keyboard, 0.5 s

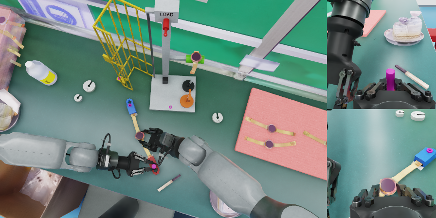R -97 977 119, -65 73 23, 34 0 94, 37. L -31 944 -6, 86 50 -10, -12 1 -99, 17. Camera 997, 0 97 24, 100 0 0

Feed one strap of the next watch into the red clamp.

R> d4 s7 x37 L> w1 x17
